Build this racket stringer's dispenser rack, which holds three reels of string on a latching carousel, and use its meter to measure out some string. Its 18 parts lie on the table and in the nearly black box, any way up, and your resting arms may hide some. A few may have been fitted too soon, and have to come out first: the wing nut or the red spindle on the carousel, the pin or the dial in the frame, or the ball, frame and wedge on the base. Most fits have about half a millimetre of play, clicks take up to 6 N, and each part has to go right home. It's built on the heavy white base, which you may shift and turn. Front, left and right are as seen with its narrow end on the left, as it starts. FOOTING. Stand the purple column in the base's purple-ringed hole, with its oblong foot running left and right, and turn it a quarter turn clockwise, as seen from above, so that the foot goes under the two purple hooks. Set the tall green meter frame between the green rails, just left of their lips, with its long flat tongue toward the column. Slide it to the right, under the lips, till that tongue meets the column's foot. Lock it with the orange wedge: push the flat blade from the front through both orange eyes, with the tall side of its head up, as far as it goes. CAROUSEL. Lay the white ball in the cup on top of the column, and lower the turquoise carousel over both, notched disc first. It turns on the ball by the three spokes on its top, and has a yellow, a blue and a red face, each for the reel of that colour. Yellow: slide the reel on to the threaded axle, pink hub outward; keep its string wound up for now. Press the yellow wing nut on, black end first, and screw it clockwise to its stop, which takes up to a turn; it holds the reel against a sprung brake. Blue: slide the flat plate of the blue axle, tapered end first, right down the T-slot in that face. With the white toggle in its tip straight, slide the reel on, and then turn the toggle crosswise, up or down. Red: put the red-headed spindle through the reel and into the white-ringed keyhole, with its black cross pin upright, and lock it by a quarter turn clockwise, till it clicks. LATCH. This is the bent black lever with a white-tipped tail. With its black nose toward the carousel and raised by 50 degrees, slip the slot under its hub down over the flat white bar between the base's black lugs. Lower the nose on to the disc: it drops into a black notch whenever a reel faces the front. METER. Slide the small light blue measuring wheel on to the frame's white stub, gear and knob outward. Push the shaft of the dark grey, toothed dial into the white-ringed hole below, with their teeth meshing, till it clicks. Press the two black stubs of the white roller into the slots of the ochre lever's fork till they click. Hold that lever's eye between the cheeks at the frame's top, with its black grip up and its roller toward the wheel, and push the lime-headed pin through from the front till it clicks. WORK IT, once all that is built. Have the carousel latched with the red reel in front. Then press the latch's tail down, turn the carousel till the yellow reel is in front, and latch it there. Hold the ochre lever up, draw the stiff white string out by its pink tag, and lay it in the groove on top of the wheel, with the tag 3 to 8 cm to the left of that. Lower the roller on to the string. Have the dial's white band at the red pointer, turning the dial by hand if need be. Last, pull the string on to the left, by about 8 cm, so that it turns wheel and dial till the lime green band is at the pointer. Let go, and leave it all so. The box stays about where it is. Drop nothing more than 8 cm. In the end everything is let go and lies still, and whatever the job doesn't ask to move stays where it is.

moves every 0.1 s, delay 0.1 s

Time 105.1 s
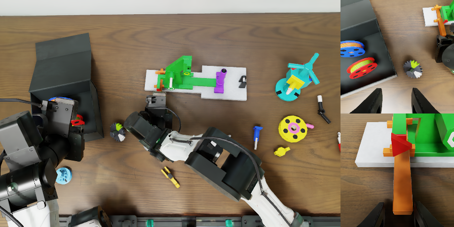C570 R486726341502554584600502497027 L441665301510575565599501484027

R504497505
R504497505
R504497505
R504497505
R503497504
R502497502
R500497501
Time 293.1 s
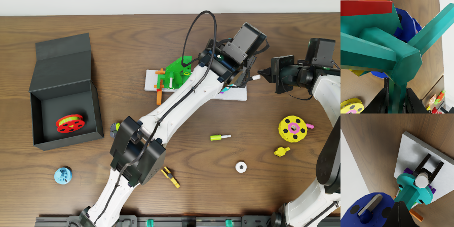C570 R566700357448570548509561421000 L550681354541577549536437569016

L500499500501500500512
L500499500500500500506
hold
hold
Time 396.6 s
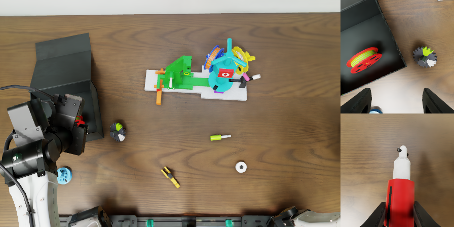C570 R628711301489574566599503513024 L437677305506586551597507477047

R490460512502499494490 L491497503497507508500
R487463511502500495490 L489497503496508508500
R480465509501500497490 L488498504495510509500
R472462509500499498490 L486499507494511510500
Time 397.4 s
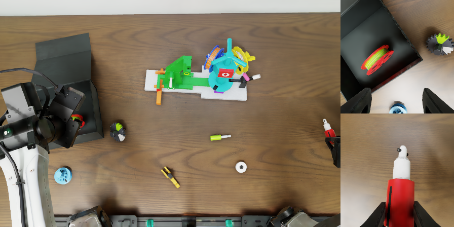C570 R609698303486581558598505518024 L431678308503591540590515460047

R468465506502501497490 L484502506492515510500
R467466506502502497490 L483503506492515509500
R468468504501502498490 L483503506492515509500
R469466503502503498490 L484504505492516508500
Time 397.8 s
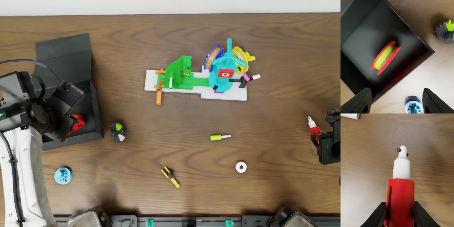C570 R598692303485583554598504521023 L427680310501594533584517449047

R471463504504503498490 L485505504492517507500
R470459506506504497490 L486506504492517507500
R469461504507504497490 L484508504490519507500
R469464501507505498490 L483510505489521507500
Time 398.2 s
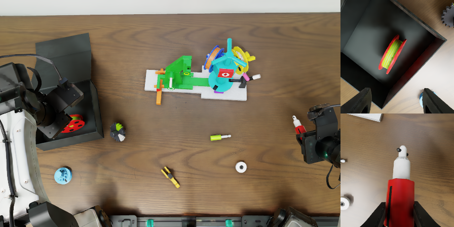C570 R583685302485585550597503524023 L422683313500597524573516434047

R482472501507506499490 L480513505488523506500
R495478503506506500490 L480514504488525505500
R502482504506505501490 L479517504488525504500
R501482505506503500490 L481517503489523504500
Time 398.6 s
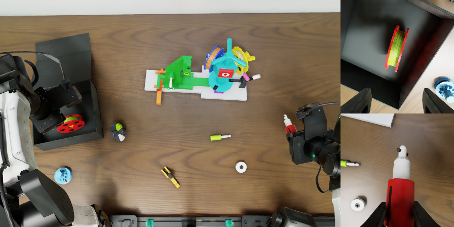C570 R577681301487585551598502521023 L416689315500599512557509418047

R500482505506501500490 L484514502491519503500
R500482506507501500490 L490513500494513502500
R499485504506500500490 L494511499497509502500
R498491502504500501490 L496511499498505501500
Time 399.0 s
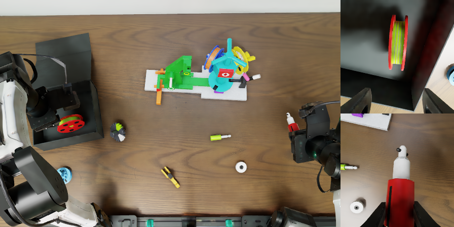C570 R578679301489584554598501519023 L412694316500600504542503410047

R498495502 L498513497497504501500
R498498502 L499515494496502500500
R499498502 L500516493496502500500
R499498501 L500516494496502500500
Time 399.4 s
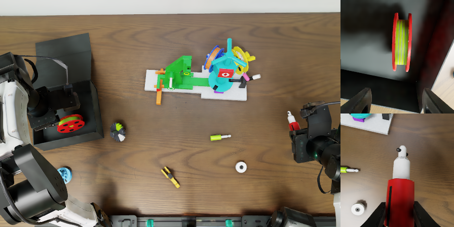C570 R577677302489582556598501519023 L411696317499600504540505408047

R500499501 L500516494496502500500
L500513494496501499500
L500510494496501499500
L500507494497501499500
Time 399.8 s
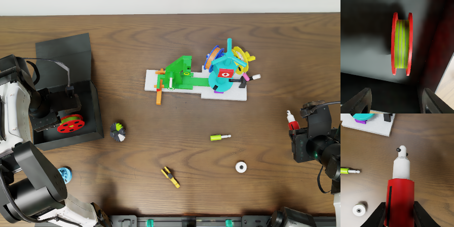C570 R577677302488582556598502519023 L411698317499600504539504408047

L501506494497501500500
L501506494497501500500
L501506494497501500500
L501505496
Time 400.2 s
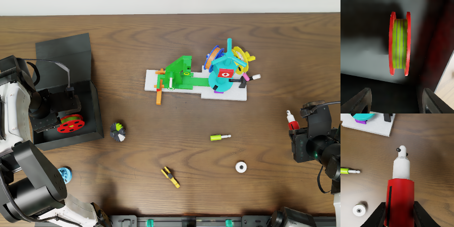C570 R577677302488582556598502520023 L411699316499600503539503408047

L500503497
L500502498
L501501499
hold
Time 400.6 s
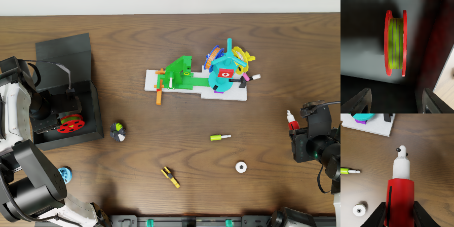C570 R577677302488582556598502520023 L411700316499600502538502407047

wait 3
L504504502499500499505
L506506504499500499505
L507507504
L506505504
L508504505
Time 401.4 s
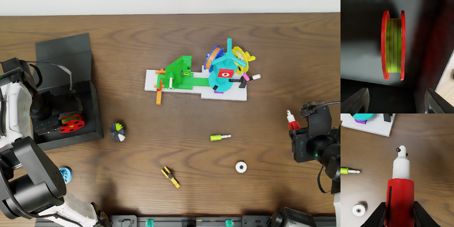C570 R577677302488582556598501520023 L411702315500600500538500407051

L508505506
L508506506
L508506506
L507504504
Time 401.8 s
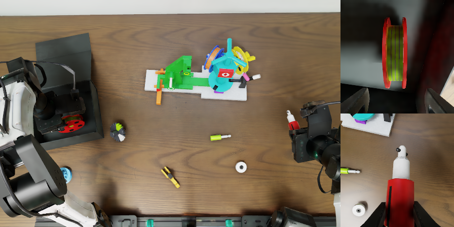C570 R577677302488582556598501520023 L413704317499600500537500407051

L505502504
L504500503
L503500503
L503499503
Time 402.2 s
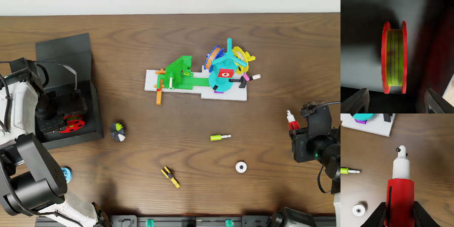C570 R577677302488582556598501520023 L413705317500600500538500407051

L503499503
L503499503
L502499502
hold
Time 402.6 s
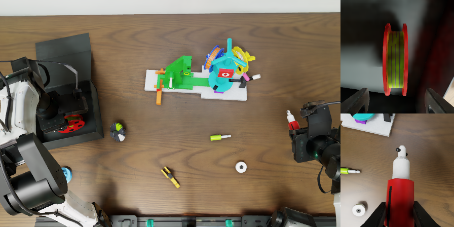C570 R577677302488582556598501520023 L414705317500600500538500408051

hold
L500503501
L499506501
L500509499
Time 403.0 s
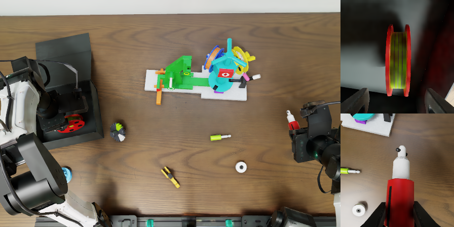C570 R577677302488582556598501520023 L414705318499600501538501408051

L500511497
L500511497
L500511497
L500508497
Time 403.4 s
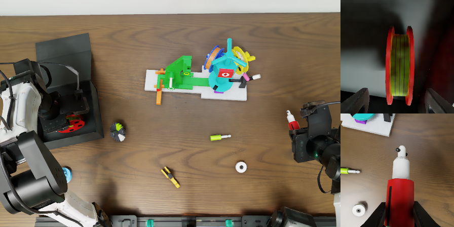C570 R577677302488582556598501520023 L414708318499600501538502408051

L500505497
L499503498
L499502499
L499502498
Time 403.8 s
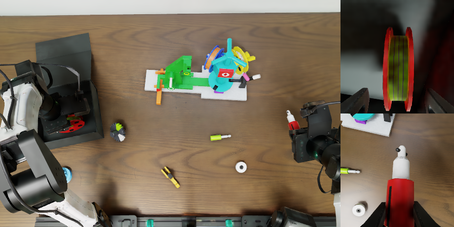C570 R577677302488582556598501520023 L414709318499600501538501408051

hold
hold
hold
hold
L501500501499500499460
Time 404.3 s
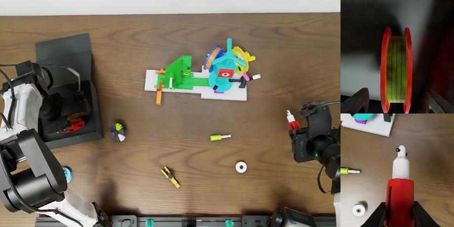C570 R577677302488582556598501520023 L414710317499600500538500408051

L501500501499500499460
L500499501500500499469
L500499502500500500480
L500499502500500500480
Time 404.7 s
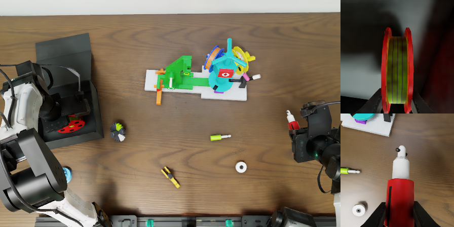C570 R577677302488582556598501520023 L414710317500600500538500408021

L500499502500500500480
L499499502
L499499502
L500499502
L500499502
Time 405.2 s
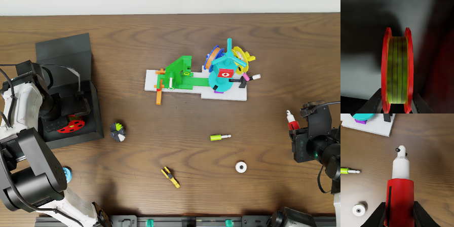C570 R577677302488582556598501520023 L414710318500600499538500408021

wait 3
R493505501501500500490 L501484505503501501490
R486509501502501501490 L502470509504502502490
R482513499502501502490 L502463512506502502490
R474512501505503504490 L503456509506502502490
R467510506509504506490 L505450503505502502490
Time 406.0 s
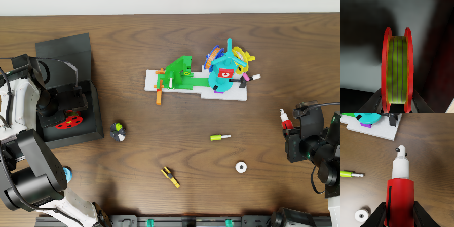C570 R572679304486579560598501522023 L414704320500600500538500407021

R467510506508505507490 L504450502505501502490
R469510504507507509490 L514453506510502499490
R469509504507507510490 L526458508513503496490
R467508503507507511490 L536459507514503492490
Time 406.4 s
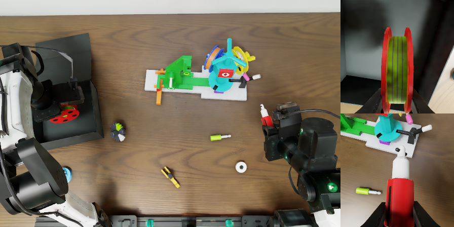C570 R559680307479569569597504525023 L415693321500600503537503407021

R481507501504507509490 L528467506511502494490
R480506499503507510490 L531477503511501492490
R473504499505506512490 L538487500511502490490
R468503498506504513490 L542492496510502488490
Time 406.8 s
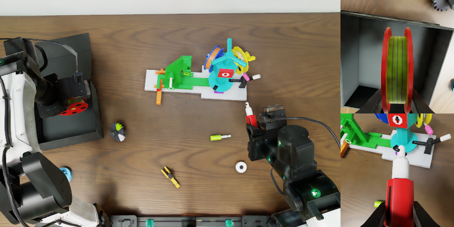C570 R549681308473561575596512525023 L424686323508599512534509406021

R470508496503505514490 L546490497511503487490
R470509496502505515490 L548488498512503486490
R474510496500505513490 L543487498511503487490
R476506494500504515490 L545484497511503486490
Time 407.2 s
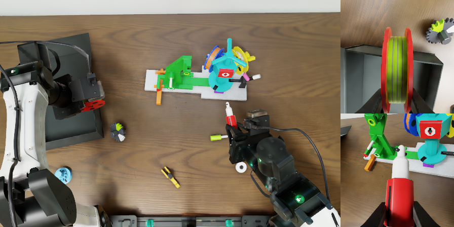C570 R536680307462549579592525529023 L437684324519596523531516406021

R476502493501503516490 L546484498511503485490
R478498493501503516490 L544485497509504485490
R477498492500502517490 L546484495508504484490
R475497491500501519490 L547484495508505483490
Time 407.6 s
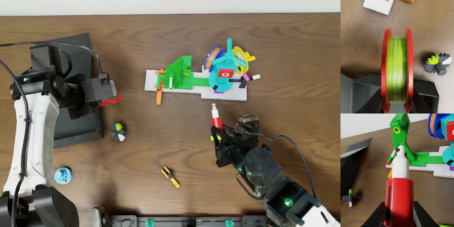C570 R526677305453538580586540531023 L449681326532589531529523407021

R480500492499501515490 L541486494507504485490
R481500490497500515490 L542484493506505484490
R479497489498499518490 L545483493506506484490
R483498490498499516490 L539484492505505486490
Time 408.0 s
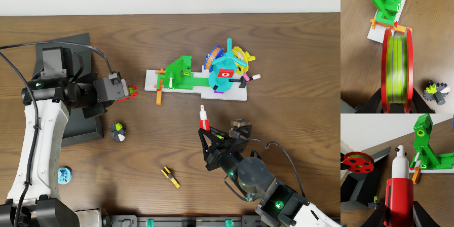C570 R517673303444525579575556535023 L461678327545582536526526407021

R483502489496498515490 L540483490504506484490
R480503488495497517490 L542482490504507483490
R483504490495497514490 L537485490503506485490
R491505502494498509490 L538483487502507485490
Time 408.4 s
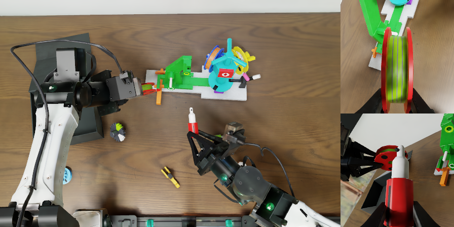C570 R510670300437514576561569538023 L473674328558573537523529407021

R495502513495499506490 L540480486502509484490
R495497515497499505490 L538480486503509485490
R494495509498498504490 L536480484502509485490
R493489503500498504490 L533482482501509486490
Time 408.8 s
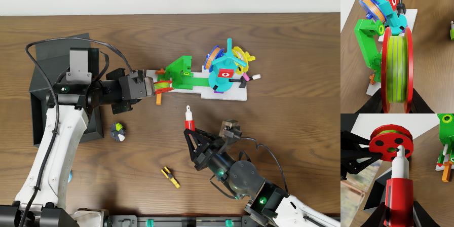C570 R508674303436516576559573534023 L484670328570563534519530406021

R494487501501498504490 L531482482501508487490
R495488501501499503490 L526483483500507489490
R495489501501499503490 L517487485500505492490
R496489502501499503490 L514489486500504493490
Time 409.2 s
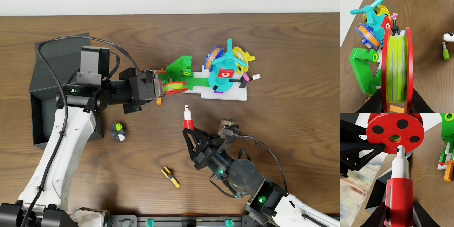C570 R508674303435515575558574535023 L492667326578555529515529406021

R497492501 L514490487501504494490
R498495501 L514491486500504494490
R499497501 L513492486500504495490
R500499501 L512492487500504495490
